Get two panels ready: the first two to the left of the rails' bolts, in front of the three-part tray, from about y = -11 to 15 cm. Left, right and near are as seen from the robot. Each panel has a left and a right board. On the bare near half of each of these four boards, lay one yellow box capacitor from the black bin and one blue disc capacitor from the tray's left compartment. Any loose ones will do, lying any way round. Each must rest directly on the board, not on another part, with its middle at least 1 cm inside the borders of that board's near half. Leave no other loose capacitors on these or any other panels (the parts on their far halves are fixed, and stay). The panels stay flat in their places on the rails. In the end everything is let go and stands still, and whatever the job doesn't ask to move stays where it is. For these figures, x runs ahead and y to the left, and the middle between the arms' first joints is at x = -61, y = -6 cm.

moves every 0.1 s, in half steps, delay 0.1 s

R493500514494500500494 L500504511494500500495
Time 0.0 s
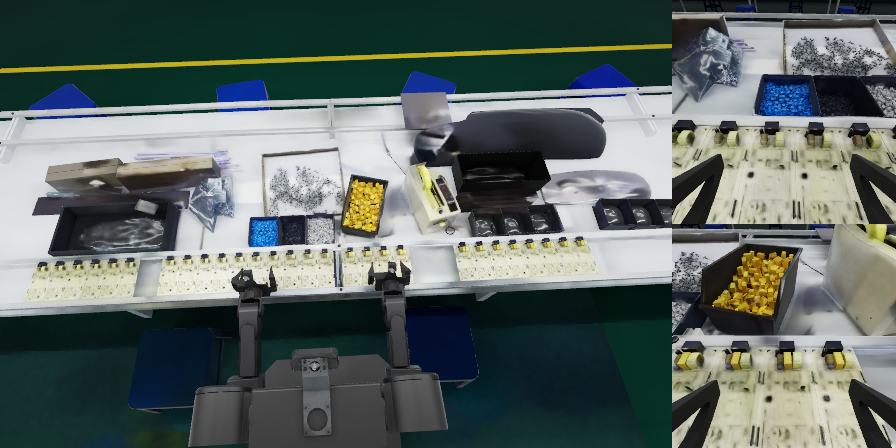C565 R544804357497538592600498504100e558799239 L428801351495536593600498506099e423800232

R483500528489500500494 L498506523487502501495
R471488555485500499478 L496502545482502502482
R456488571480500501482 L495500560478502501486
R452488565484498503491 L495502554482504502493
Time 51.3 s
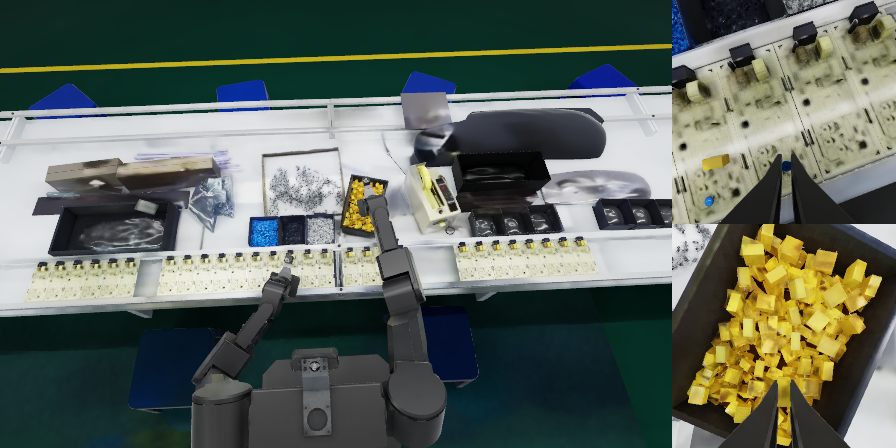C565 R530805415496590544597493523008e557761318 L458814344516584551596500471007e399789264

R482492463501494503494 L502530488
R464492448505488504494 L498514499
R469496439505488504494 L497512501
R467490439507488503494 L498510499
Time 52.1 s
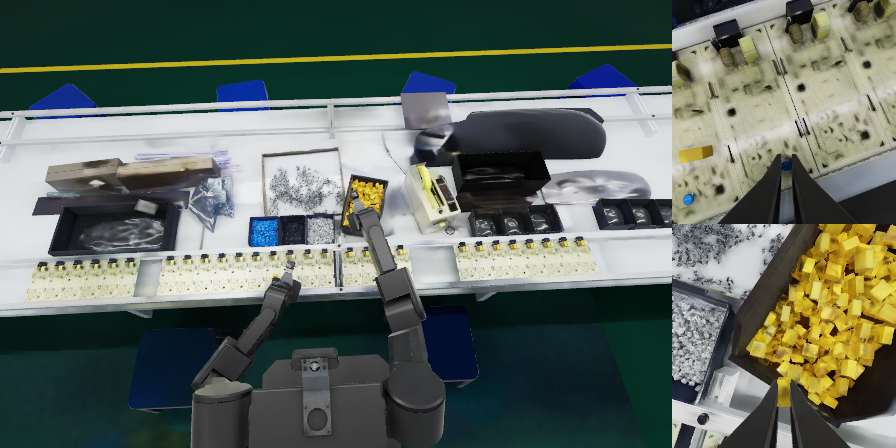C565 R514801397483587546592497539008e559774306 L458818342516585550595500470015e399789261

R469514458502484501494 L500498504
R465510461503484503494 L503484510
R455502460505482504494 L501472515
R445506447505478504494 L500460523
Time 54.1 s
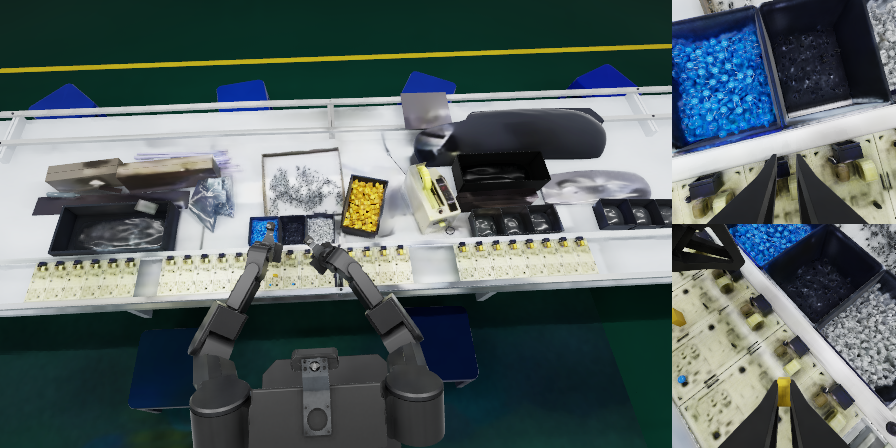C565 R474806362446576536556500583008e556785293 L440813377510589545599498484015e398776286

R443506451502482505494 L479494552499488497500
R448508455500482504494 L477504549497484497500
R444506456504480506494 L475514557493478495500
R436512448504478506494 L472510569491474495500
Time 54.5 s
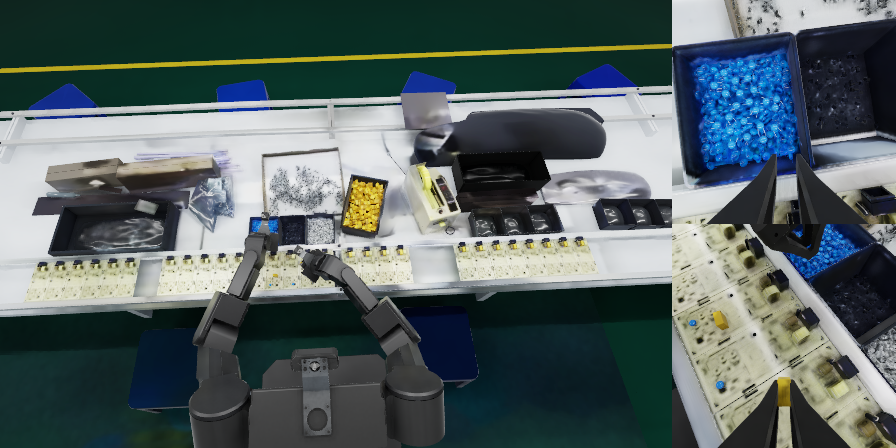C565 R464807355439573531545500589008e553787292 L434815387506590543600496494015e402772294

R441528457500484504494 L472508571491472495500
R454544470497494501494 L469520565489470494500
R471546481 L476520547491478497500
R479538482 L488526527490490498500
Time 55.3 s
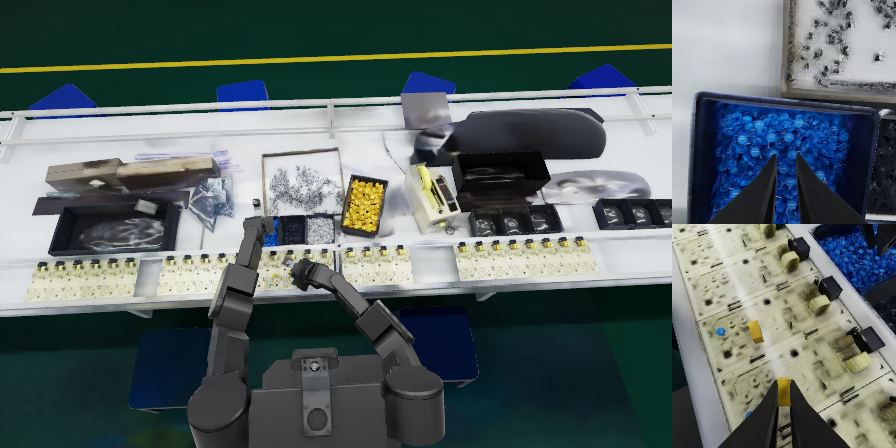C565 R455814350436571528540500592009e549788291 L427823400500594535599495514015e412762309

R488508487498496499519 L505490508
R489506489500498500516 L505490508
R489506489 L505490508
R491506490 L505490508
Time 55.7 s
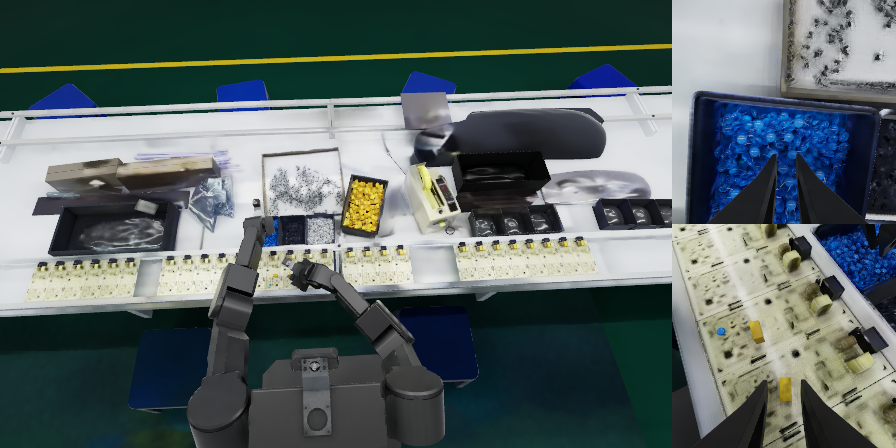C565 R455814349436571528539499592025e549788291 L427823400500594535599494514015e412762309

R494504493 L504492506
L503496503
R506482500
R513462499
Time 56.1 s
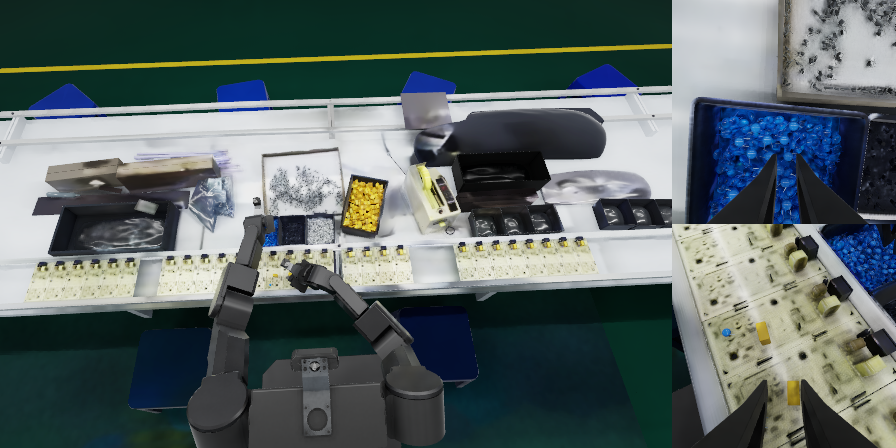C565 R454815348437573526538500592025e549788291 L428822401501593535599494514015e412762309

R532450518500510500500
R552452543498522499500
R555462546498522499500
R562474551499522497500
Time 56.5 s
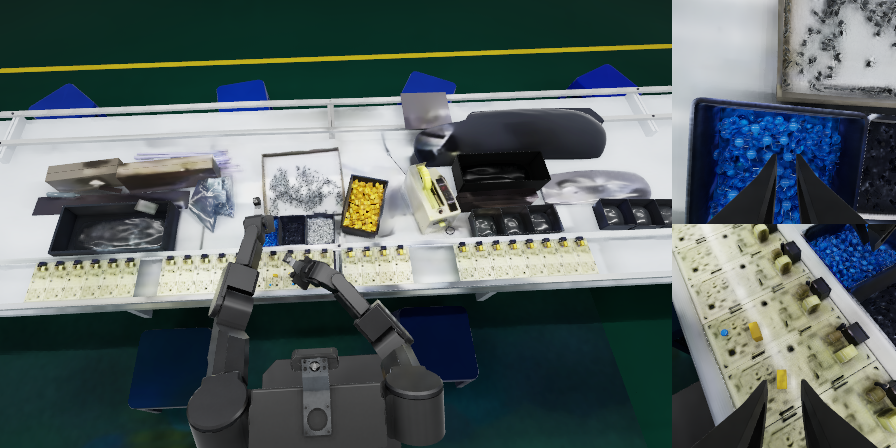C565 R459808351440574530547503588025e550788291 L428822401501593536599494514015e412762309

R569484560499524497500
R576486567497528497500
R577486569498528495500
R574482570500528496500
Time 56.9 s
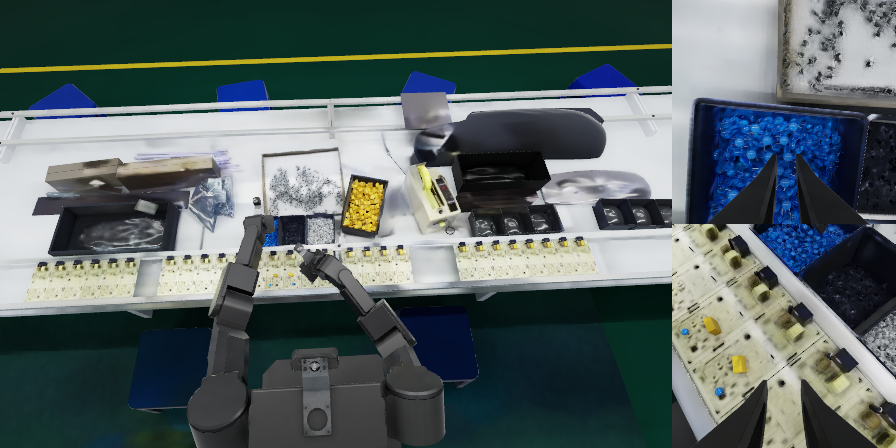C565 R469807360446576536560505580025e551788291 L428822401501593536599494514015e412762309

R579486570498528493500
R579488570496528492496
R580488572496530492500
R580486572498528493500
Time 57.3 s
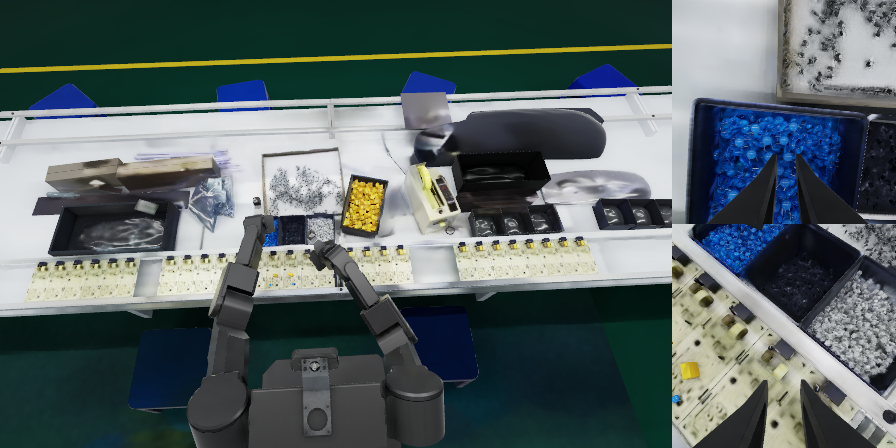C565 R481806372457580542575506566022e553786294 L428822401501593536599494514015e412762309

R579486568498528493500
R583486569496530492500
R583486569496530494500
R583484569498528493500
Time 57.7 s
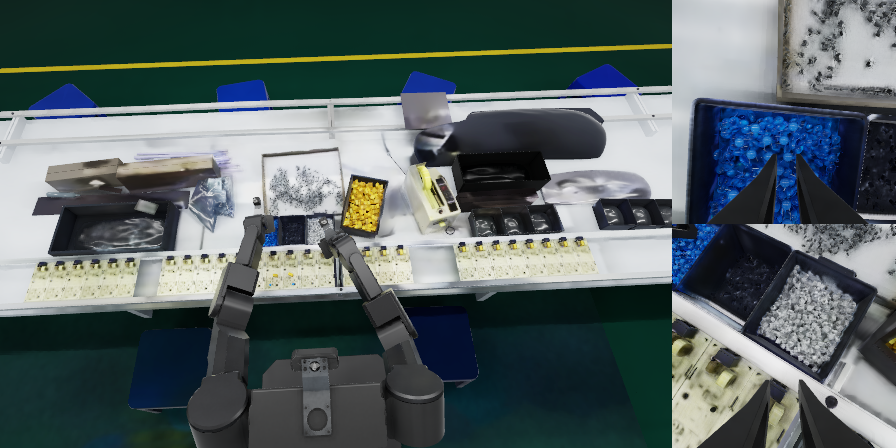C565 R492805382467583545586506551022e553783298 L428822401501593536599494514015e412762309

R584486567496528492500
R583486565496530492500
R584484567496530492500
R580486566496528494500
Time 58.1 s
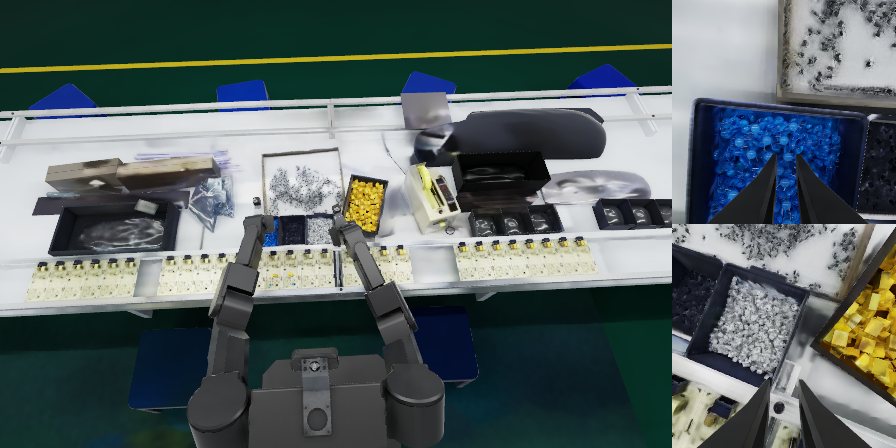C565 R502805391478586546593504536022e553779303 L428822401501593536599494514015e412762309

R580486566496528494500
R576496565496528494496
R571506563498526495500
R555508548497520497500
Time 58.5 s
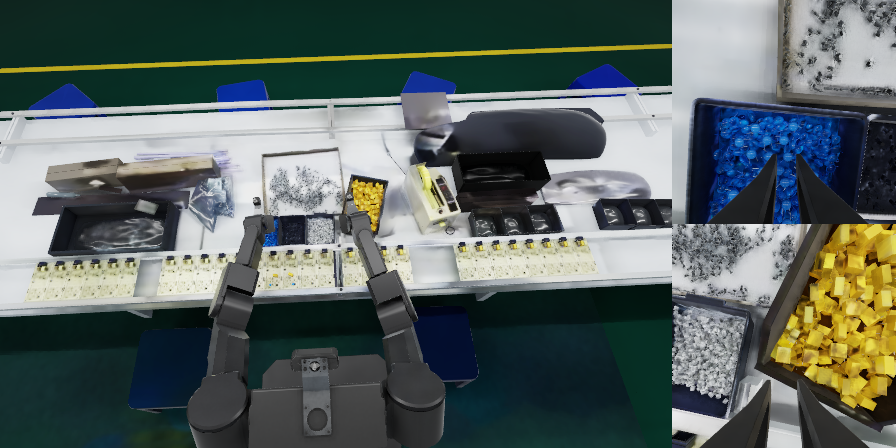C565 R515806403490588546598502518018e553773309 L428822401501593536599494514015e412762309

R546514538497514497500
R535514537499510497500
R531512533498510499500
R521506529498508499500
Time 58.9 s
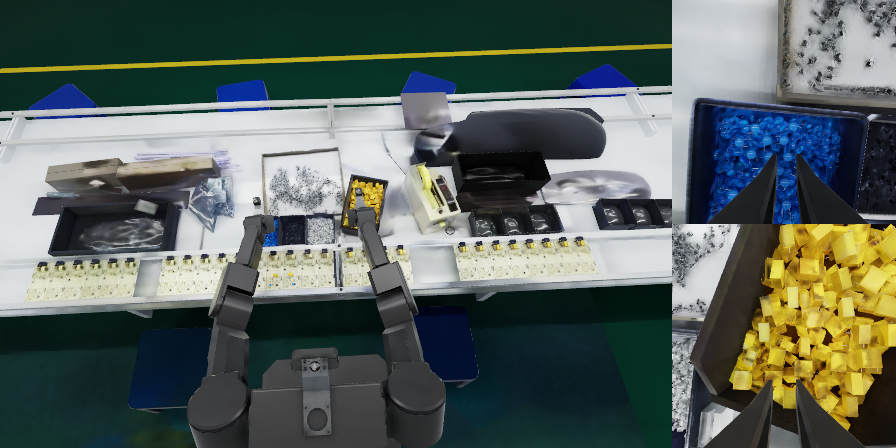C565 R522811408495589545599500512018e552769313 L428822401501593536599494514015e412762309

R509498521
R506496519
R508496520502504501500
R508496518
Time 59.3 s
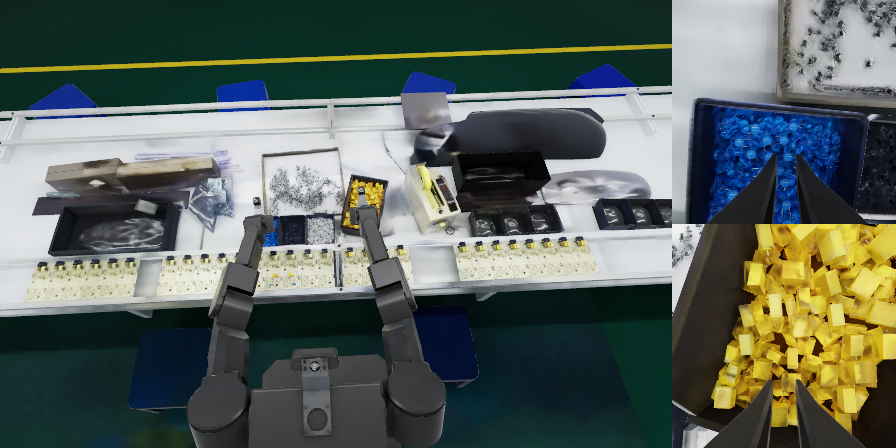C565 R523814410496590544599499510018e551766315 L428822401501593536599494514015e412762309

R506494519
R508494520501504503500
R509494521
R506490517
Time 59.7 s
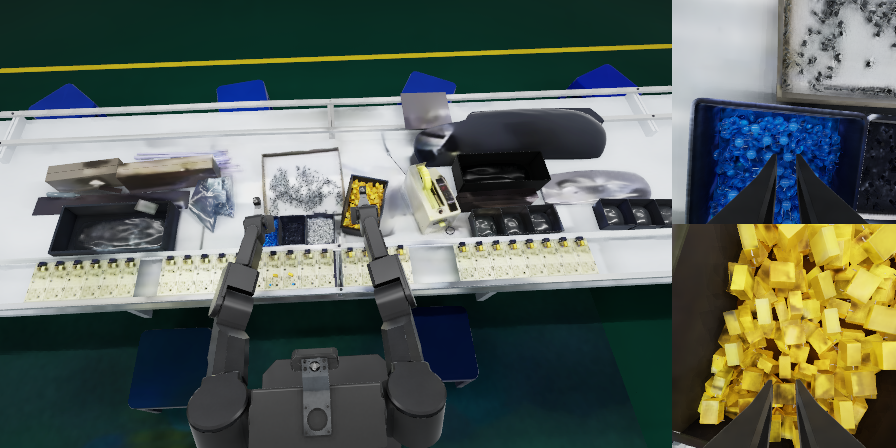C565 R524815412497590544600499509018e551765316 L428822401501593536599494514015e412762309

R502486511
R498484510
R498484510
R498484510
R498484510
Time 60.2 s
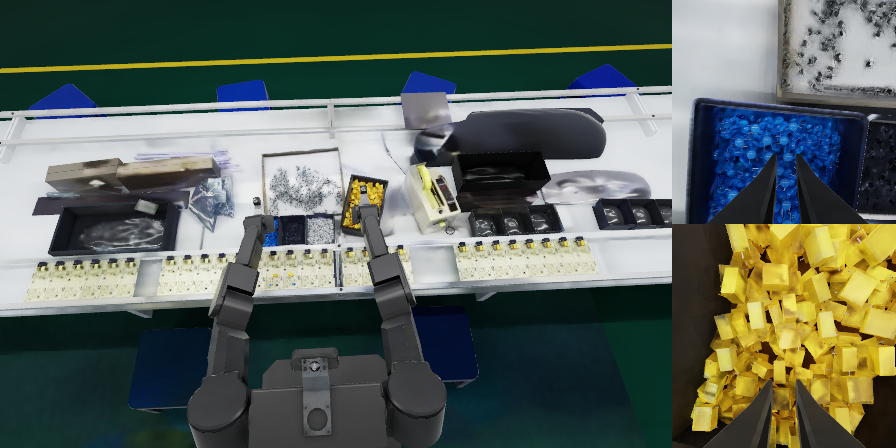C565 R525815412497590544600499508018e550764317 L428822401501593536599494514015e412762309

R497484509
R498490506
R499496502
hold
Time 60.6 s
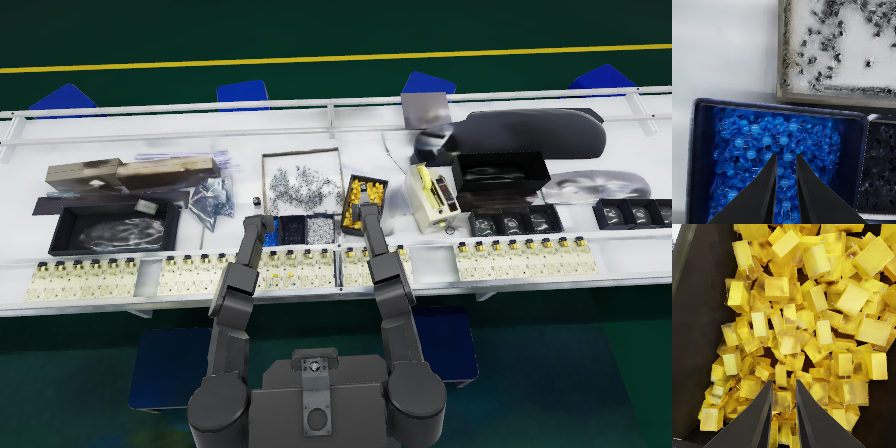C565 R525814413497589545600500508018e550763318 L428822401501593536599494514015e413762309

hold
R499508504 L503506499
R497512507 L503512499
R495516507 L503518497
R495514507 L503518497
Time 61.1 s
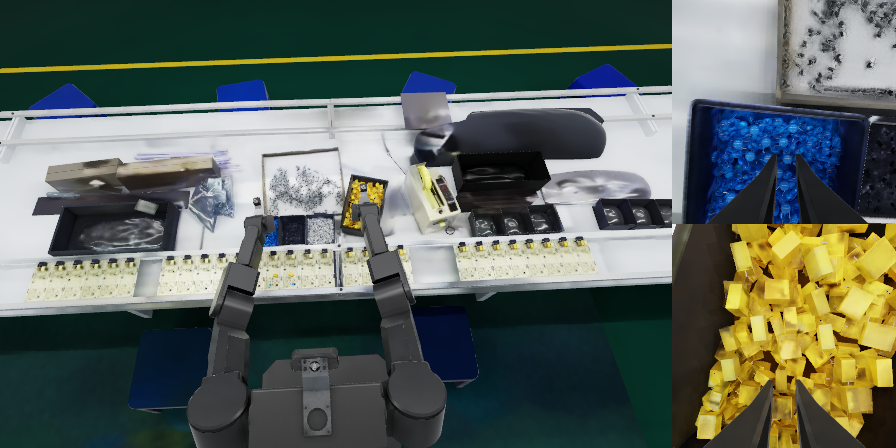C565 R524815414497589546600500508018e549762319 L428823401501593536599494514015e413762309

R499516504 L501516498
R502516501 L501512498
R503514499 L499510497
R500510500 L500510500
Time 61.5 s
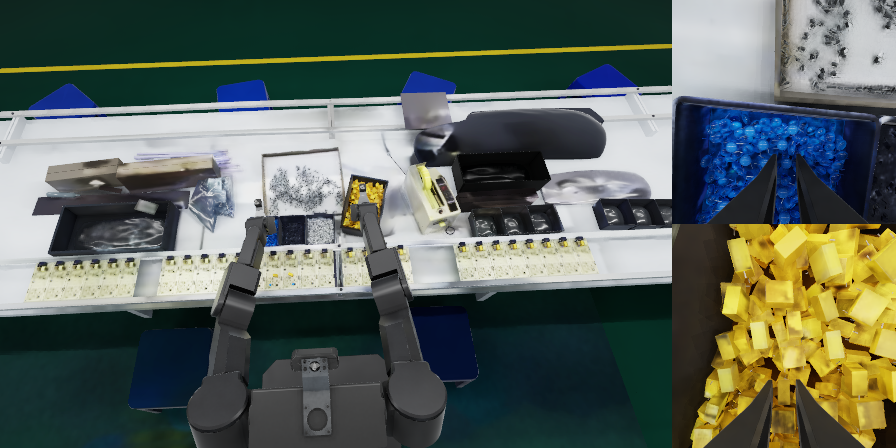C565 R524818415497589545600500508018e548760320 L428826401501593536599494514015e414762310

R497504501 L501508498
L501508496
L500508496
L500508494
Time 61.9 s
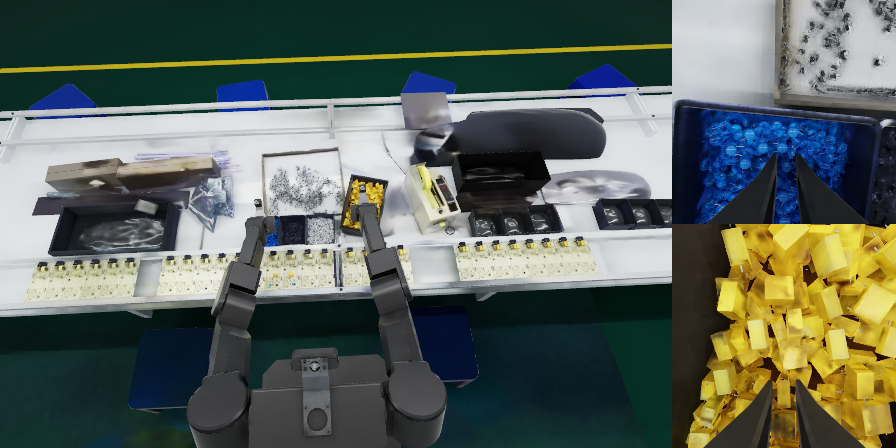C565 R524818415497589545600500508018e548759320 L428826402501593536599494514015e414761310

L500508494
R500500500500500500491 L500508494498500499486
R500500500500500500491 L501508496498500499486
L501506496500500500495
L500508496497500501495
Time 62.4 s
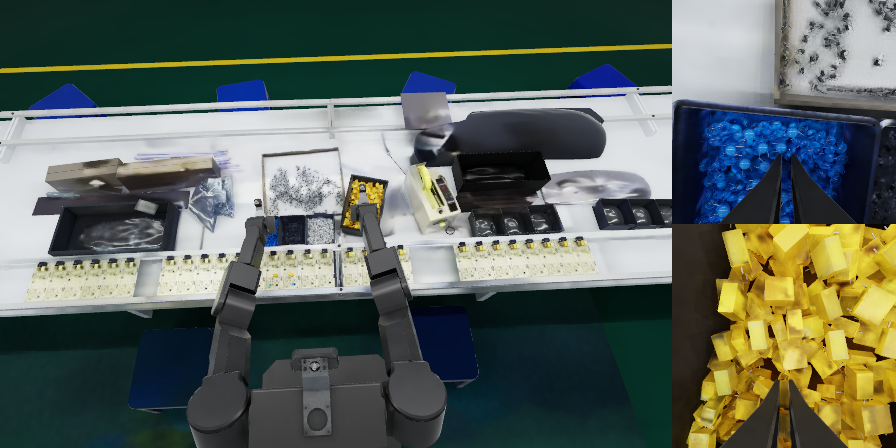C565 R524818415497589545600500508008e548759321 L429826402501593536599494514007e414761310

L501502498500500500495
L501504498
hold
hold
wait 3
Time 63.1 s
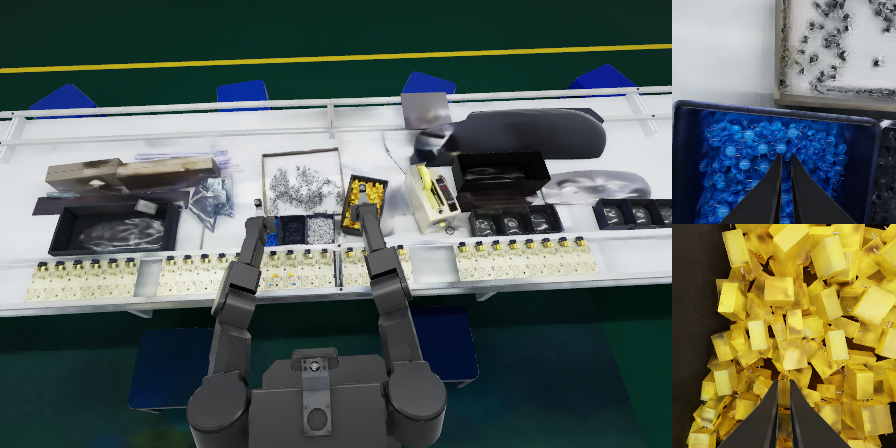C565 R524818415497590544600500508008e548759320 L429826402501593536599494514007e414762310

hold
R501488498 L500488500
R500474500 L500476500
R501454496504500500493 L501454498502502505495
R508444490504502500493 L495438496509504510495
R511454487504500500494 L489438496512506513495
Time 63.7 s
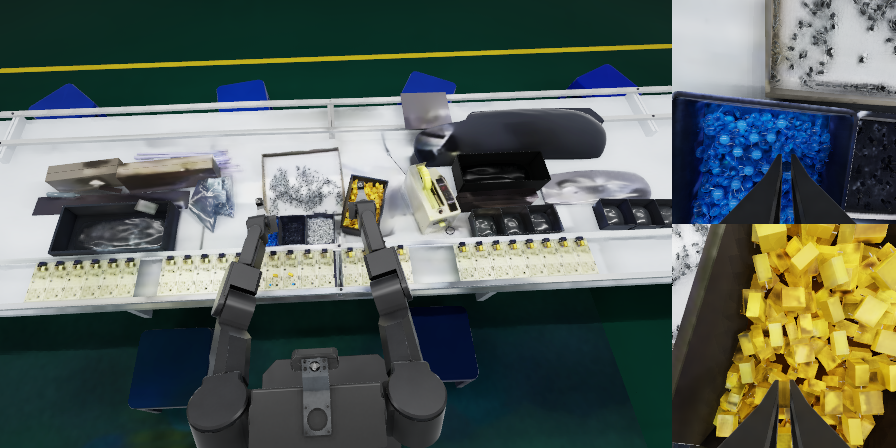C565 R519809414494590544600502509008e548761319 L431818400500593537599495514007e413763309

R528466487 L486446493510504512495
R533482493504502495494 L493466497507504509495
R527498497 L495482502505504504495
R523510496 L489494500
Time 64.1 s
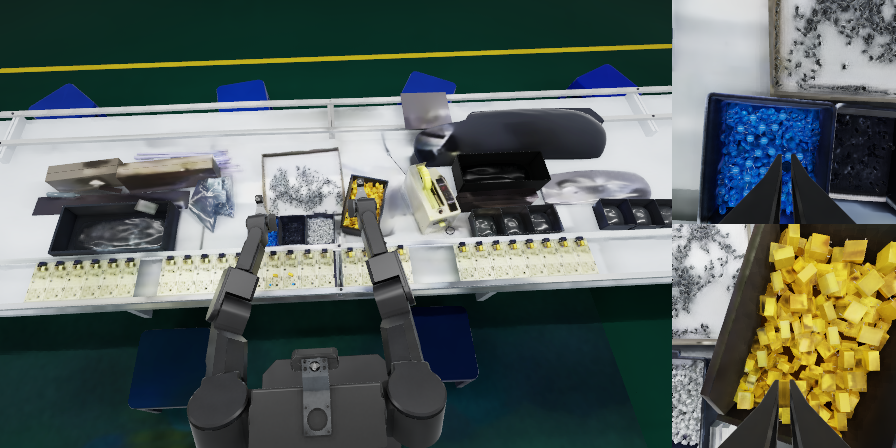C565 R520804413494589545600502509008e550763318 L431814400497592540599498512007e410764306

R524512494 L485496499
R524512494 L485496499
R524512494 L485496499
R521510495 L489496500
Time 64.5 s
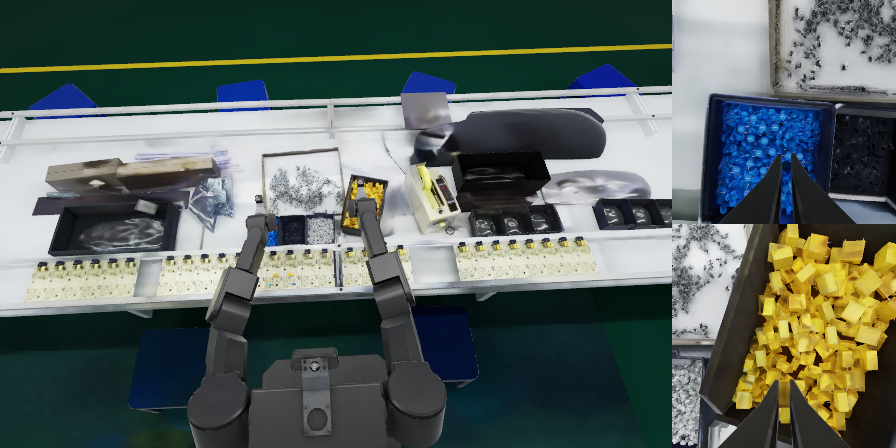C565 R522806412495589545600501508008e551764317 L429813400497592540599498512007e410764306

R513504499 L494498500
hold
hold
hold
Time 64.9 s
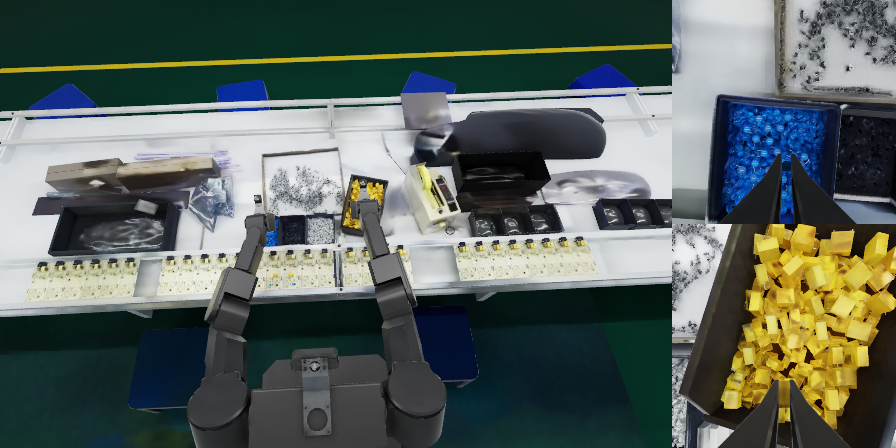C565 R523806412496589545600500508008e551764317 L429813400496592540599499512007e409765305

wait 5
L511498487502506501495
L521496473504514500495
L538494456507524498495
L545490448509530499495
L543484458510526497495
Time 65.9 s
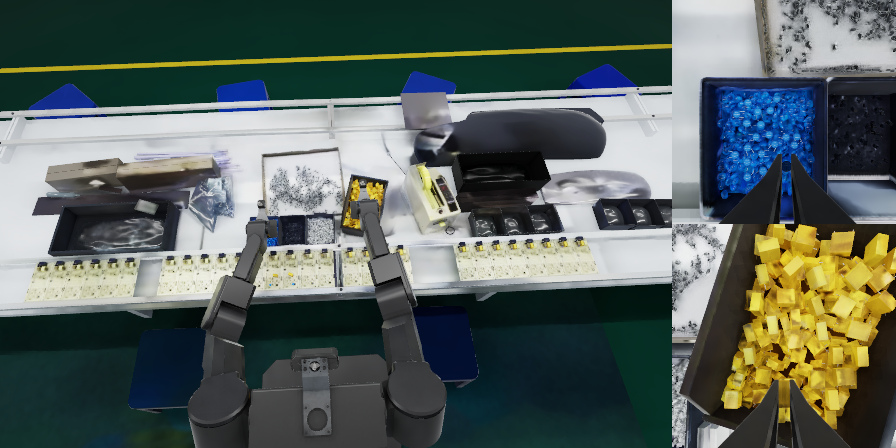C565 R523806412496589545600500508008e551764317 L435813391502590543600500496007e404770298

L546482457510526497495
L550482452510528497495
L545488455508524496495
L545492453504520495495
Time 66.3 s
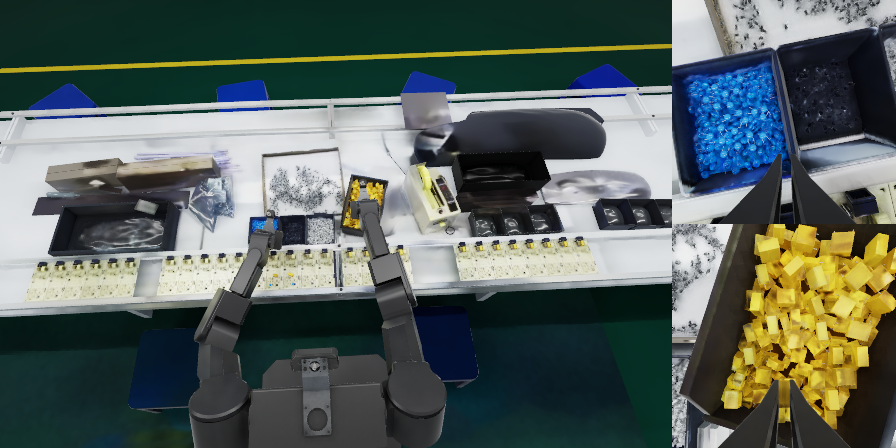C565 R523806412496589545600500508008e551764317 L442811382510588547598500480007e400774291

L550488450504516495495
L556490446506516496495
L560494443503514497495
L555496444503510499495
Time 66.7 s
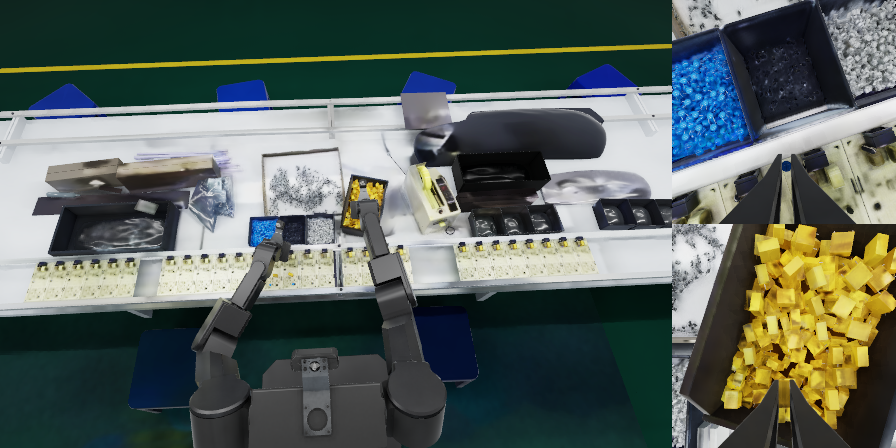C565 R523806412496589545600500508008e551764317 L452811371515587547596499470007e399778285

L556492446505508498495
L544494463503508497495
L546496462501508496495
L550492457503508497495
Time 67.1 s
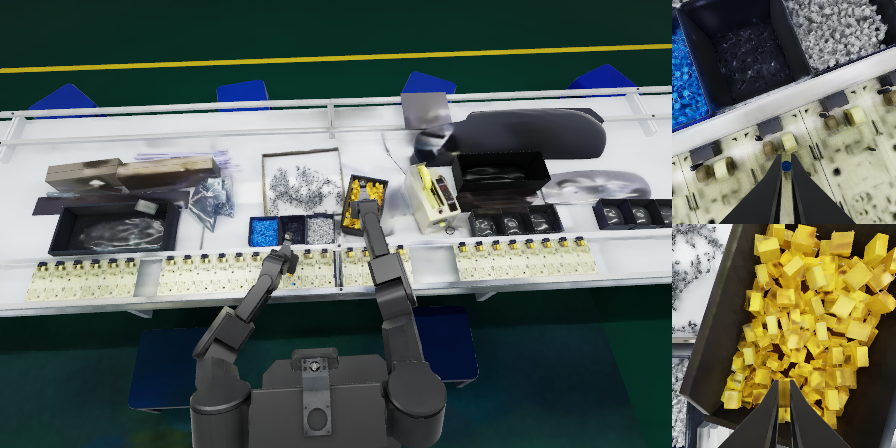C565 R523806412496589545600500508008e551764317 L457811364516586548595501468007e400781281

L567496442503510497495
L554498458501508496495
L553494460502508494495
L550494457501508496495
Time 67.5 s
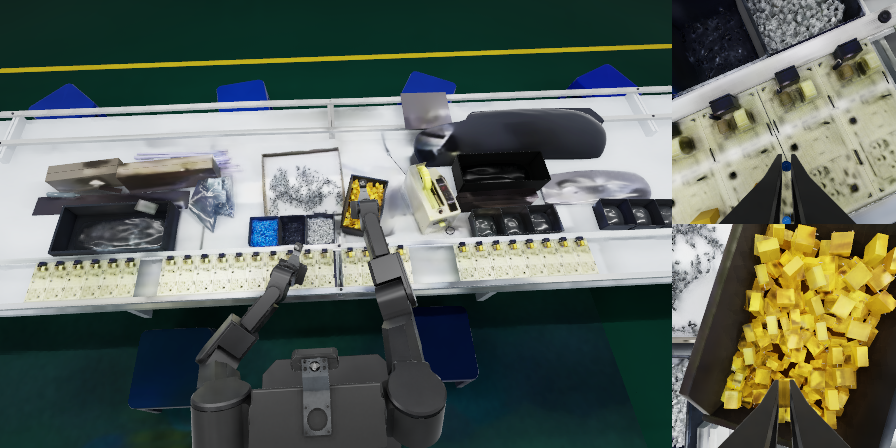C565 R523806412496589545600500508008e551764317 L465811355518586549593501464007e402784277

L565500441501512496495e516514487
L551498461501508496495e512508496
L534510472501506496495
L525528473
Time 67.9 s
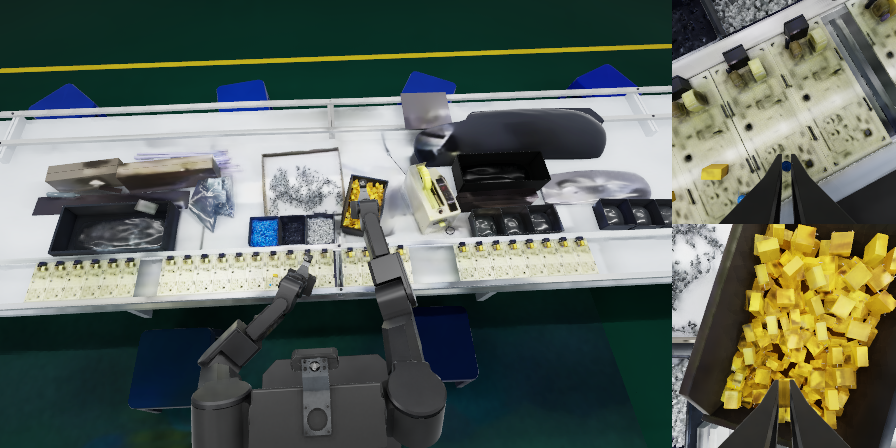C565 R523806412496589545600500508008e551764317 L473812347521585548591501459007e404786275

L519536473
L517530483
L509510503
L507504505
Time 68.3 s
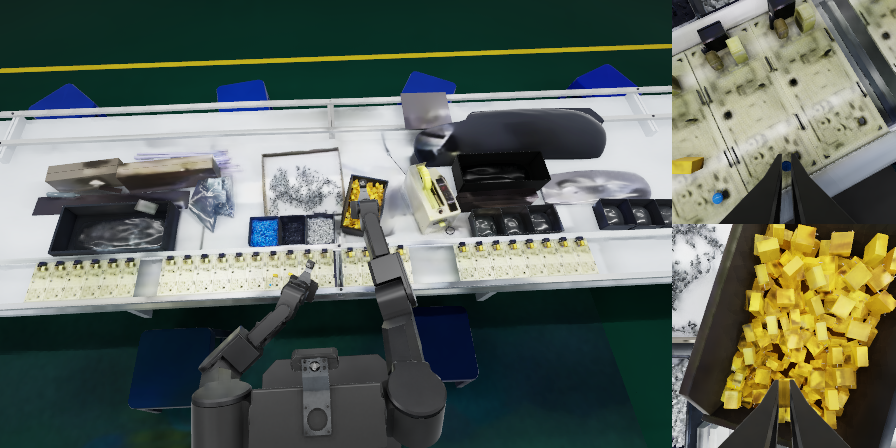C565 R523806412496589545600500508008e552764316 L474817343522585548591500459007e404788271

R488494485500498500494 L507502505500500500514
R479488471502494501494 L507500503501500498509
R462488454505488504494 L505488508501500498506
R455490443505484504494 L505478515
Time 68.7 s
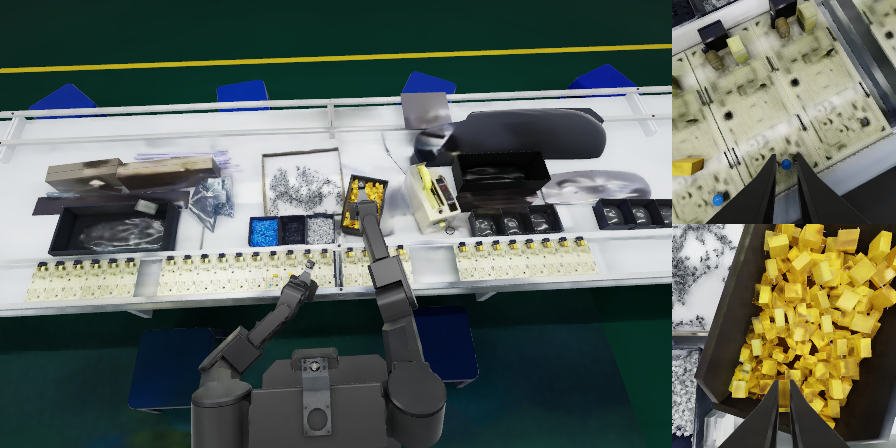C565 R520804407494589545599501512008e552768313 L474817343522585548591500459016e404788272

R453488442506482502494 L503466520
R450488445507480503494 L487462542501498498500
R448492444509478503494 L473456562503496497500
R450500441507478505494 L456458573504492500500
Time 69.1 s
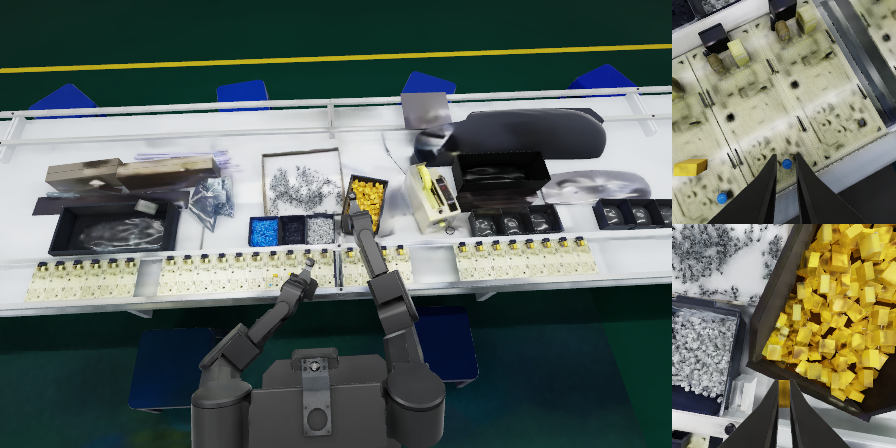C565 R510803395486587548597501526008e554777305 L473812348522586547591499459015e403785276

R450506439505478504494 L444478569499490502500e472464541
R450504441505478504494 L436492568499490504500e469464538
R448502440507478505494 L430492572500492504500
R467500462505486504494 L458496544499494502500
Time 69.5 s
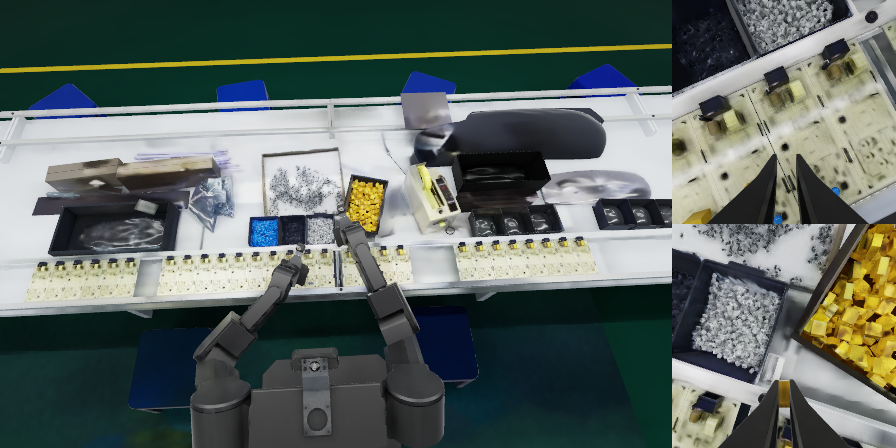C565 R501804384478585548592501539008e555782298 L463812358519587546593499462015e400781281

R468504460502486505494 L457492548501492503500
R462502454503482503494 L454490555500494500500
R448506438505478504494 L437488572500490500500
R463510456501486503494e511510483 L447486555502490501500
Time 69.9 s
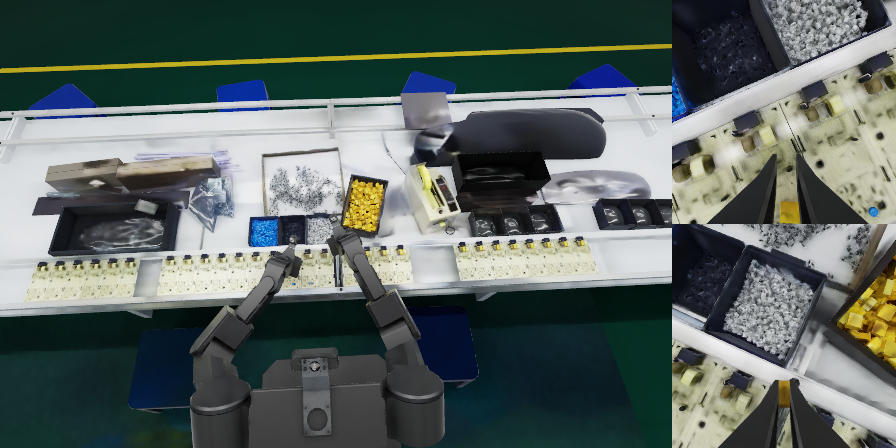C565 R495805377472583548587501549008e556784294 L457812365518587546594500465015e398778284

R467504458500486504494e511506487 L452492548500490500500
R464500454506482502494 L454494553498494499500
R453500444507478505494 L437490571499490502500
R464510454501484503494 L451484552502490501500
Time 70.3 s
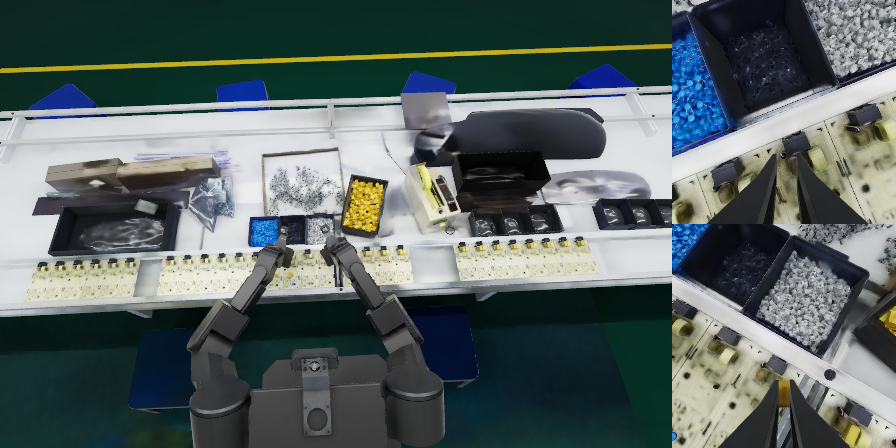C565 R487806367465582546580501559008e557787291 L448812375514588545595500469015e396774288

R467508456501486503494 L453494546499486502500
R458500452504482506494 L453502553496482500500
R447504436504478506494 L445498567496476500500
R451514437502478505494 L452496572497474501500
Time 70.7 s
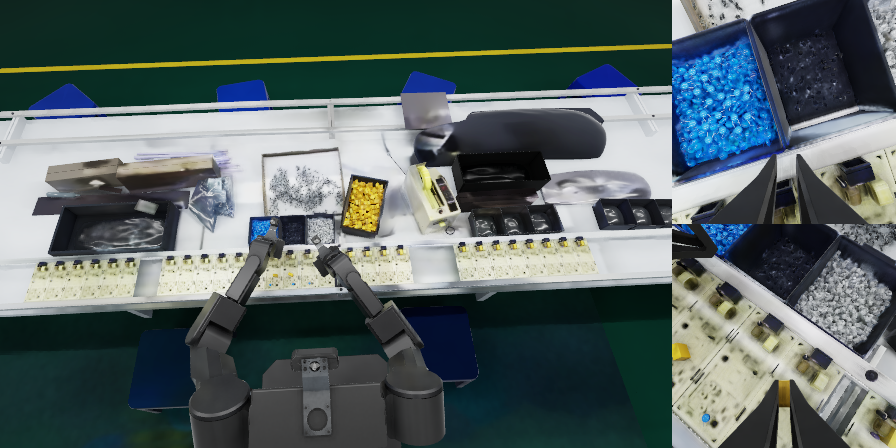C565 R480807358458579544572500569008e557789287 L438814383507590544598502480015e398770293

R453510444503478503494 L457504569496474500500
R458508452503482503494 L457508565495474502500
R461522466501488503494 L450508565495472502500
R467538475 L450512565495472502500
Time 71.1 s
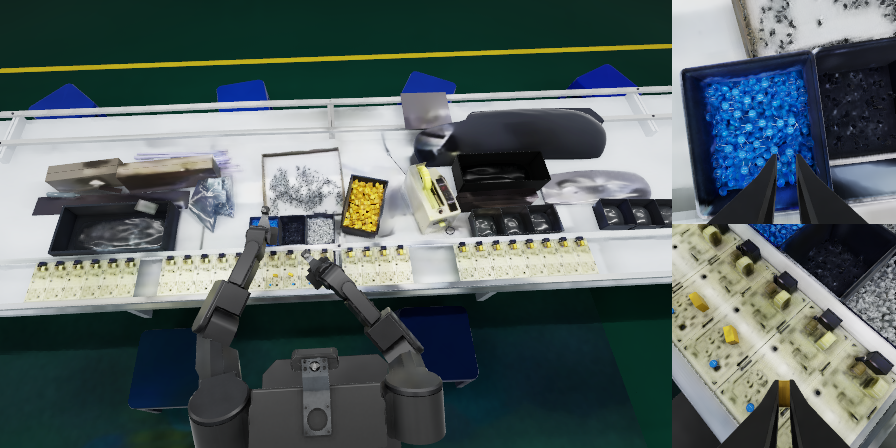C565 R473809351452577542565499576008e557790284 L431817393499591542600503495015e402766301

R473534486 L462508550495478502500
R479530488 L477516532493488502500
R478520492 L487526523492494499500
R479512492 L493516514494496498500
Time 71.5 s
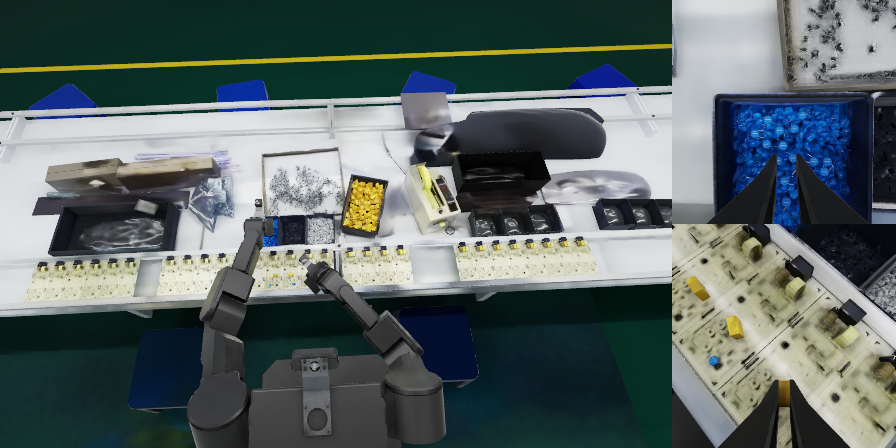C565 R472814350453578542565498576008e556791283 L425822399493593537600505504015e408762307

R480508490 L498498512
R482502491499500504519 L502488511
R481500493499500504519 L502486511
R480500490497498503516 L502484511
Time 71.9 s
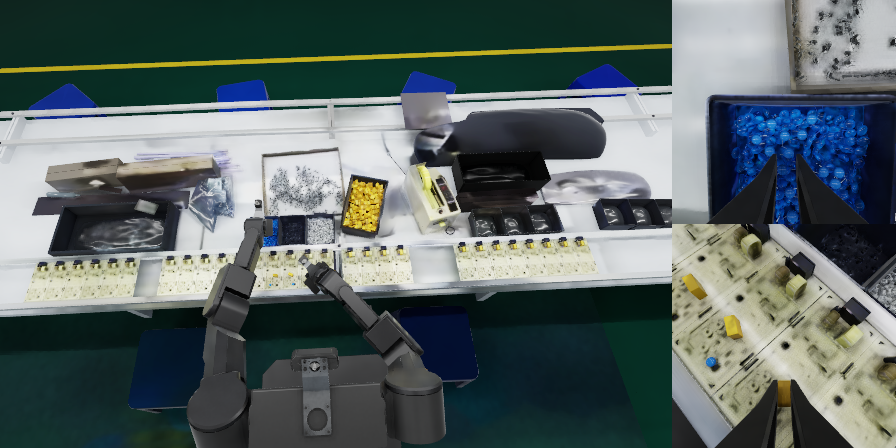C565 R472815350453578542565498576024e556791283 L424824399493593536600506505015e409761309

R479500492 L502486511
R487500495 L502486511
R494502498 L502490507
L504498501
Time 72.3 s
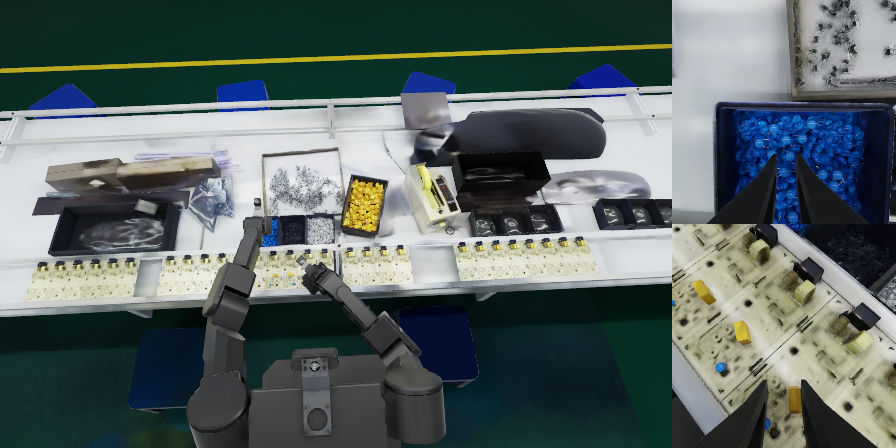C565 R470815350452578541565499576025e555792283 L424822401493593537600505505015e409760309

R503484497 L504500500
R507464494 L504500500
R522452517500508504500
R542448543502514507500
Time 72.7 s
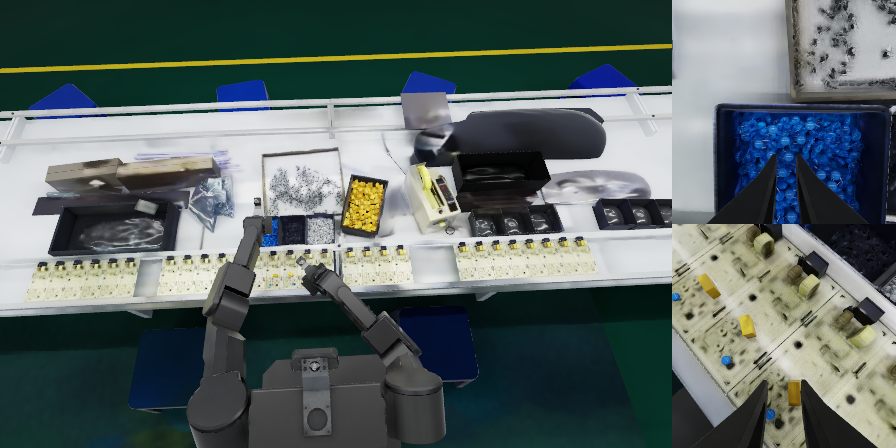C565 R471812348453579539565501576025e555791283 L424822401494593537600505505015e409760309

R550456555500516504500
R553464564501516503500
R558472575501518503500
R567482578499520502500
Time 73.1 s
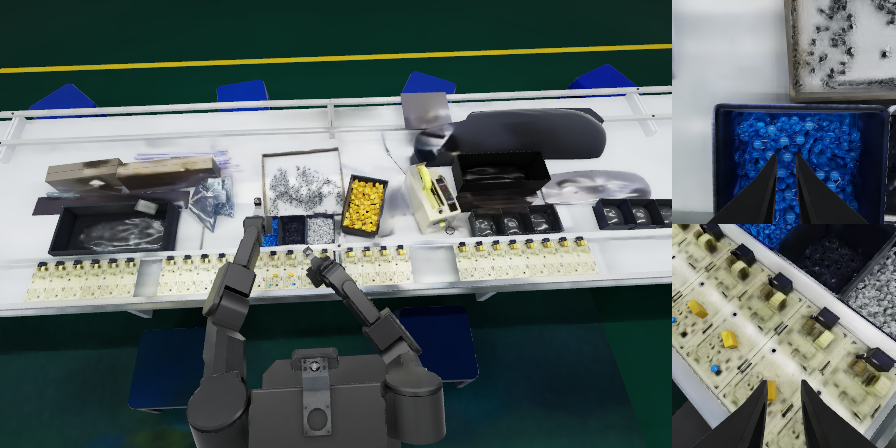C565 R478807358453578542573507568025e556790285 L424822401494593537600505505015e409760309

R571492578497522501500
R571490578498522499500
R568488576498520499500
R569484577497520501495
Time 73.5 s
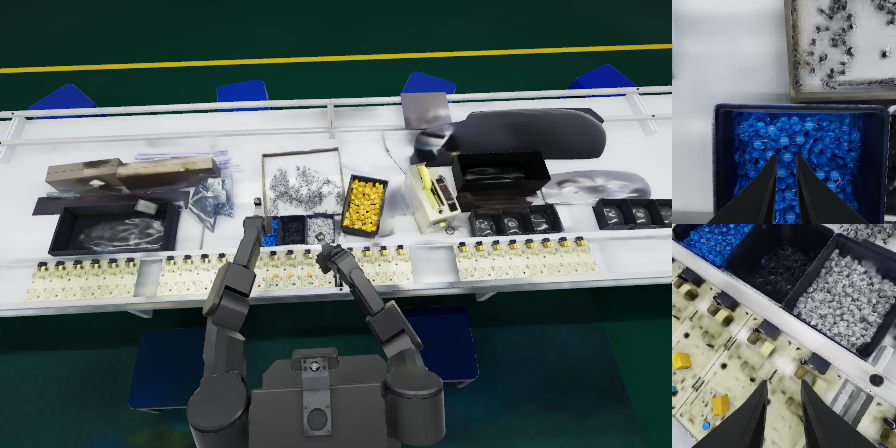C565 R486806368457579544579510560025e557788289 L424822401494593537600505505015e409760309

R571486578497522501495
R573488578497522501500
R570486575497520501500
R572486576497522501500
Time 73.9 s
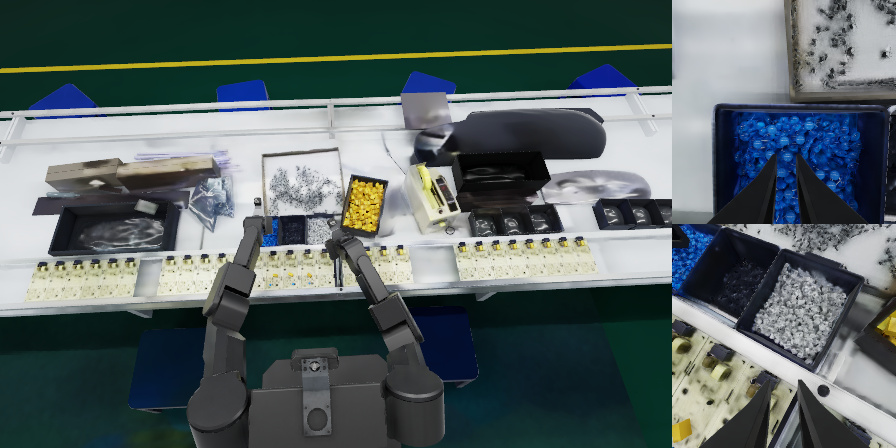C565 R494806380460579546585514550021e558784294 L424822401494593537600505505015e409760309

R572484576497522501500
R570484575497520501500
R572484576497520501500
R573484574496522500500
